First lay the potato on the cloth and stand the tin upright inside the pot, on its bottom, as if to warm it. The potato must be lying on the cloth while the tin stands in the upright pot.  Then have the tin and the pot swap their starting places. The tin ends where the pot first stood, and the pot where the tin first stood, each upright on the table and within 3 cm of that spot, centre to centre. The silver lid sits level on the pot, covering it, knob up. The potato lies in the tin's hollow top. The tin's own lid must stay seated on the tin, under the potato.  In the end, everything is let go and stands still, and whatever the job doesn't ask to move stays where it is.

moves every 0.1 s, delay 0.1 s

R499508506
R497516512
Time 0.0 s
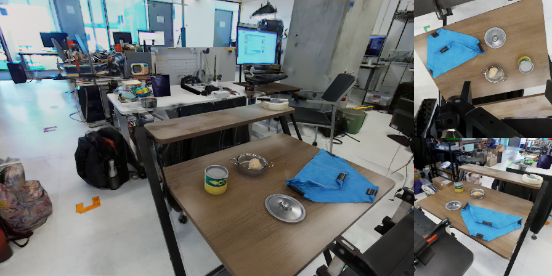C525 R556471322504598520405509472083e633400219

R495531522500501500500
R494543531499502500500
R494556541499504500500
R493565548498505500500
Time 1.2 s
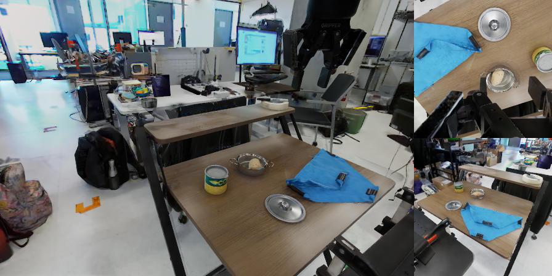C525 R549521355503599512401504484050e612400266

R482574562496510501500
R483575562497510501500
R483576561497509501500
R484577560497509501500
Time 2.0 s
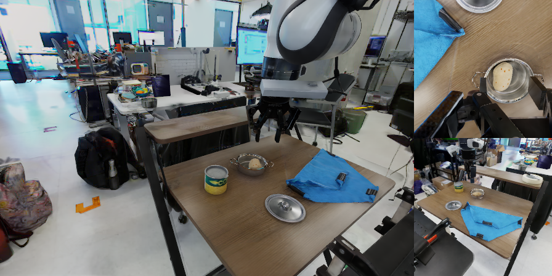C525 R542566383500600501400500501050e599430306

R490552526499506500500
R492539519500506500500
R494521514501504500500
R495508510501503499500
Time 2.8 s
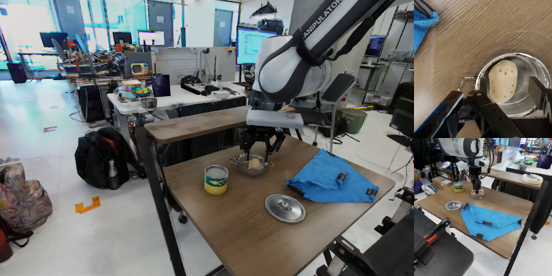C525 R539584391499600499400499507050e595447315

R501499502
hold
hold
hold
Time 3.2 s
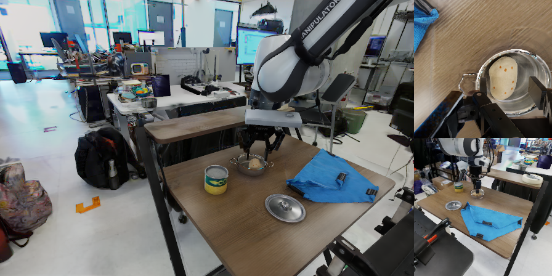C525 R540584391500600500400500508050e594447314

hold
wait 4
R497500504
R495500508
R495500508
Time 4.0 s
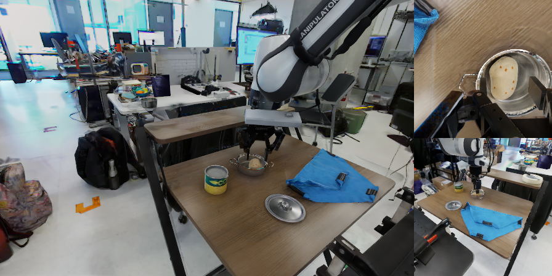C525 R540584392501600500400501508050e594448314

R496500506
R497501503
R498501501
R498509501
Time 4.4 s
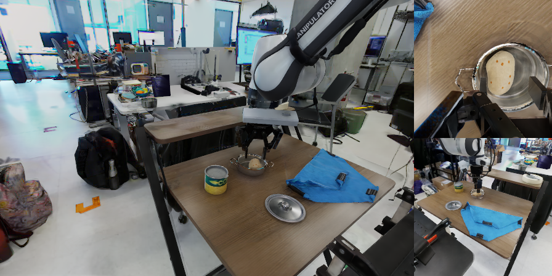C525 R539584393501600500400501509050e594449315

R498517502
R499522501
R500525500
R500518501
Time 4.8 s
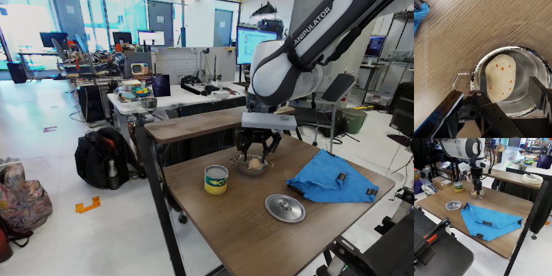C525 R539588393501600499400501509050e593452315

R499510503
R499504505
R499500505503499501500
R499499504
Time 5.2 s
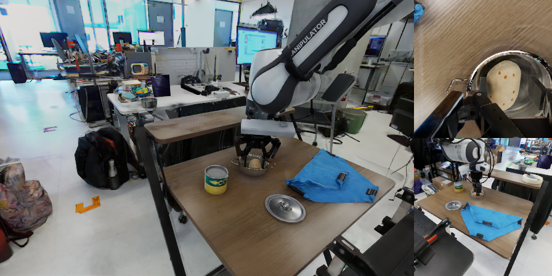C525 R539592393501600498400501509050e593455316

hold
hold
R501501498
R502501498
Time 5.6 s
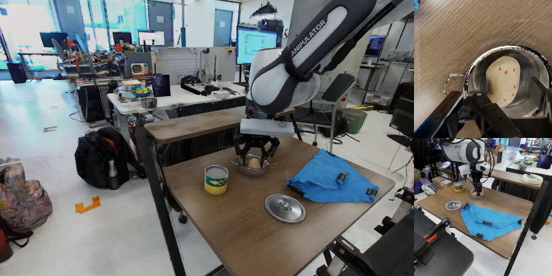C525 R538591394500600500400500509050e592455316

R502501498
R502500498
R502500498
R502499498
R501499498
R501499499
R501498499
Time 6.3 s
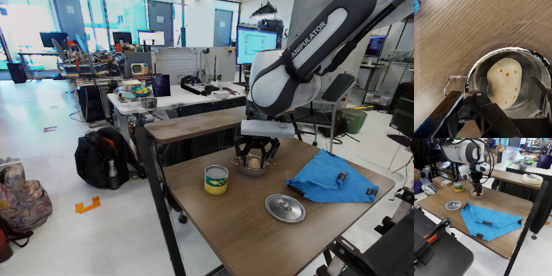C525 R538592393500600500400500508050e592455316

R501498500
R501498500
R501498500500500500460
R501498500500500500460
R501498500500500500460
R501498500500500500463
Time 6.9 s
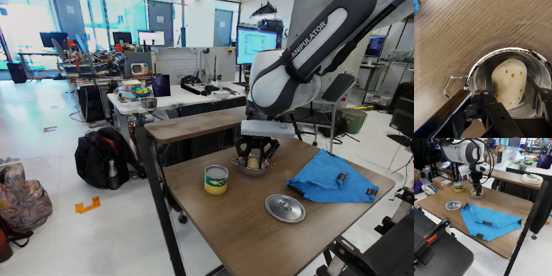C525 R538592393500600500400500508033e592455316

R501498499499500500472
R501499499499500500472
R501499499499500500472
hold
hold
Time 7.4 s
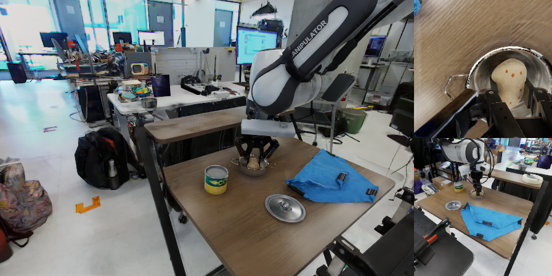C525 R538591394500600500400500508029e592454316

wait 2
R501492495
R503484492
R503473492
R503464493
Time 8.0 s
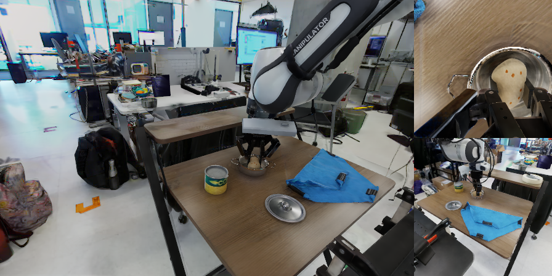C525 R539590393500600500400500508029e593452316

R503459495
R503458495
R512465493499498500490
R521473492499496501490
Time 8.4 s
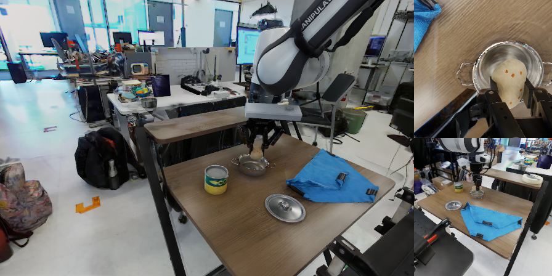C525 R540578393501600501400501508029e595444313

R533486490499487501490
R541495490499480501490
R548505493500470501490
R552512496501464502490
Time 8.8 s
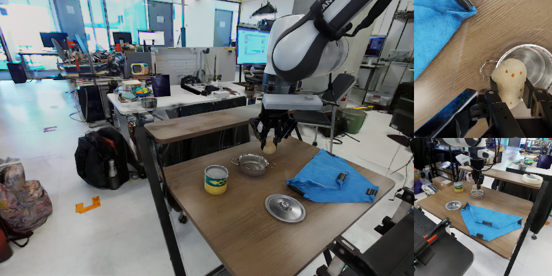C525 R550574390502600499400502493029e601437312

R555515495501458502490
R557515493501454503490
R556513492501451503490
R554511492501449503490
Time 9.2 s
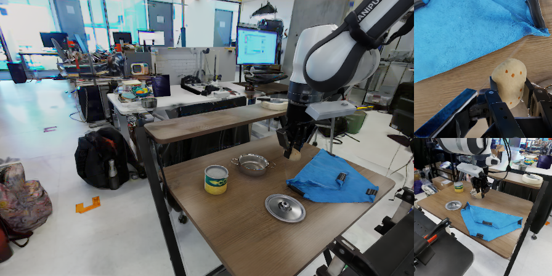C525 R568579388502600498413501452028e612435314

R546512494501450503490
R539513495502451503490
R527516498502454503490
R518518500502457503490
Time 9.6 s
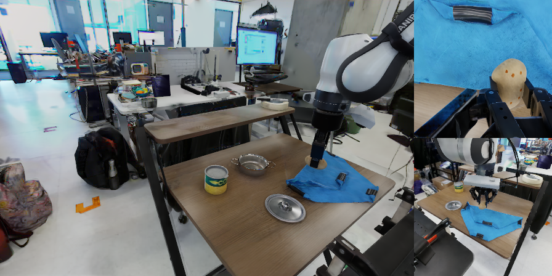C525 R585583384502600498448499414028e624435315

R507519504502464503490
R499520507501469504490
R494516509502480504490
R492512511502490504490
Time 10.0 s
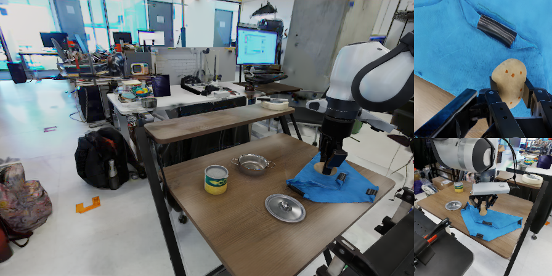C525 R591587382503600498484498401028e629436315

R492508513502496503490
R492506514502499503490
R493505515502500503490
R494505515502501503490
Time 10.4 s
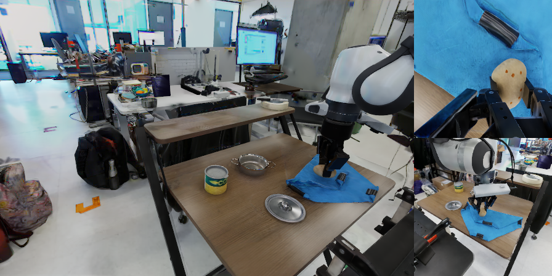C525 R590588381502600498491498400028e629437316

R495506513502501503490
R496506510
R497505506
R498502503
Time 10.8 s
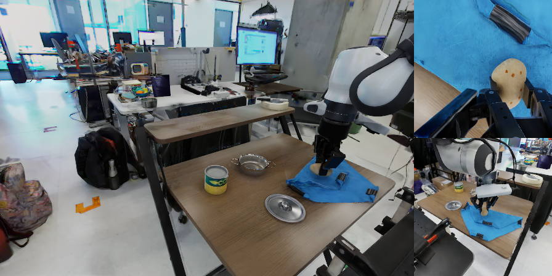C525 R589589384500600499490499400028e630439317

hold
R500498499
R501498498
R501498498
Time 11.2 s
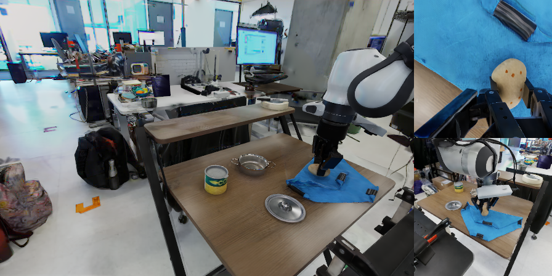C525 R588590385499600500490500400028e630440318

R501498498
R501498498
R501498498
R501498498
R501498498
R501498498500500499528
R501498498500500499528
R501498498500500499528
R501498498500500499521
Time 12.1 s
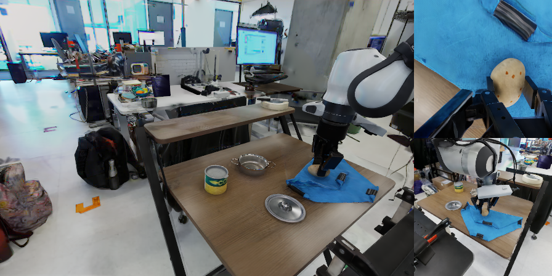C525 R588589385499600500490500400040e630440318

R501498498500500499512
R501499498
R501500498
hold
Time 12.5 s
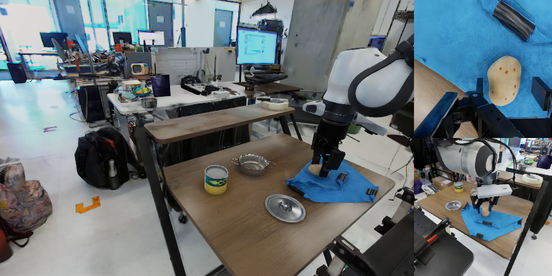C525 R589589385499600500491500400057e630440317

hold
hold
hold
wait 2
R502487497
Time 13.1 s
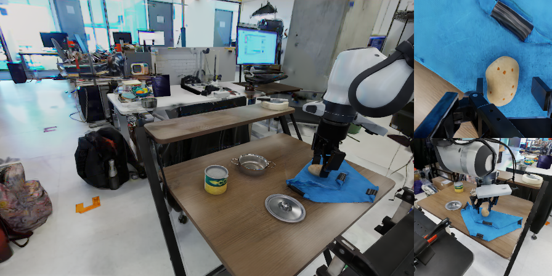C525 R589589384500600500491500400057e630439317

R502474493
R498460492
R493451491
R475456487498502501527
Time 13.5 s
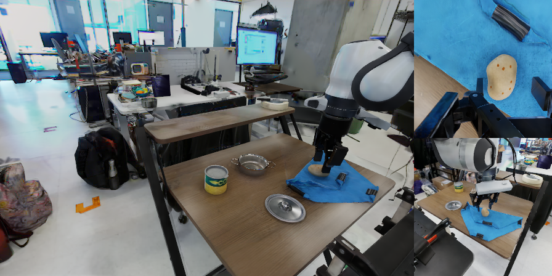C525 R589583385501600502492502400057e629435315

R459465484498502502527
R436481483497502502525
R420495483497502502515
R409502482497502501506
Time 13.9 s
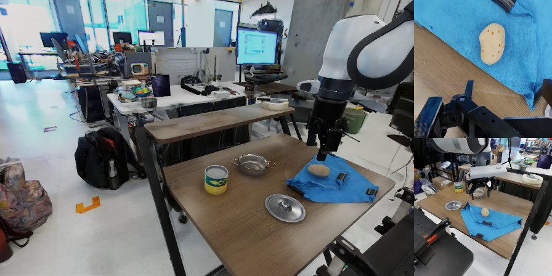C525 R577573382501600502492503400080e625429311

R404504484497502501500
R402507486497502502500
R403509488497502502500
R404511489497502502500
